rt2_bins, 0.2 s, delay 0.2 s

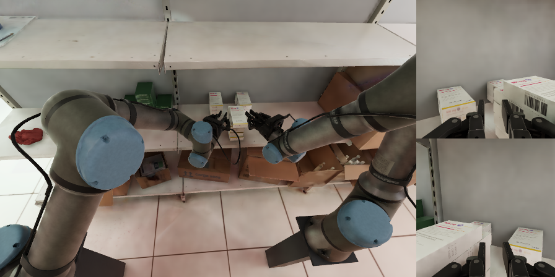R 566 -290 108, 88 47 0, 47 -88 0, 25. L 565 -154 105, 89 -47 -1, -47 -89 0, 25. Camera -111 -4 748, 63 -8 -77, -7 -100 4

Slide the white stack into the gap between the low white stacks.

0 120 128 126 128 132 128 181 119 132 127 128 132 128 181
